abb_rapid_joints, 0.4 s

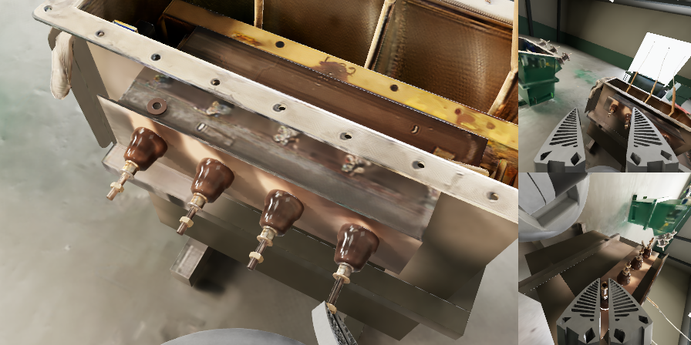R joints -77 -66 -62 -132 -87 -37 30, 409 -107 765, 78 29 -56, 26 65 71, 15. L joints 141 -18 -9 -168 -17 32 -11, 353 263 976, 93 0 -37, 13 -94 32, 119. Camera 246 -39 1433, 47 5 -88, 10 -100 0
T_ROB_R: MoveAbsJ [-77.1,-66.0,-61.9,-132.2,-86.8,-37.1,29.9], vmax, fine, tool0;
T_ROB_R: g_MoveTo 15.2;
T_ROB_L: MoveAbsJ [141.1,-18.0,-8.8,-167.8,-16.6,32.0,-11.1], vmax, fine, tool0;
T_ROB_L: g_MoveTo 119.2;

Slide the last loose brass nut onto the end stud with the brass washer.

T_ROB_R: MoveAbsJ [-76.1,-66.0,-61.2,-131.5,-85.0,-36.3,29.2], vmax, fine, tool0;
T_ROB_R: g_MoveTo 10.6;
